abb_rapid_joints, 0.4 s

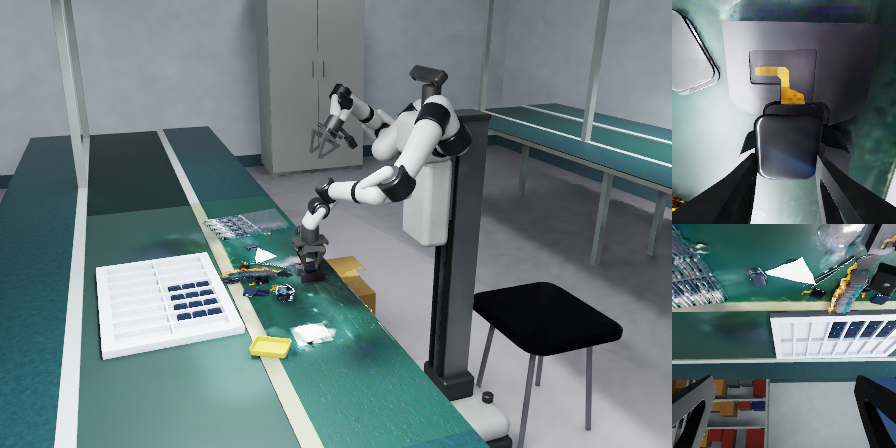R joints 47 78 110 -141 23 -66 -92, 274 -247 341, 55 1 -83, 1 100 1, 89. L joints -50 23 -77 -102 -8 68 -55, 386 10 45, 1 0 -100, -100 3 -1, 37. Camera 926 1692 829, -33 -88 -34, -94 35 0
T_ROB_R: MoveAbsJ [47.1,77.8,109.7,-141.3,23.4,-66.3,-92.3], vmax, fine, tool0;
T_ROB_R: g_MoveTo 89.3;
T_ROB_L: MoveAbsJ [-49.6,23.0,-76.7,-102.1,-8.4,68.0,-54.7], vmax, fine, tool0;
T_ROB_L: g_MoveTo 36.8;

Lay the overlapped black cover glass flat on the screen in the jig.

T_ROB_L: MoveAbsJ [-48.6,22.1,-76.7,-101.9,-8.3,69.0,-54.1], vmax, fine, tool0;
T_ROB_L: g_MoveTo 33.5;
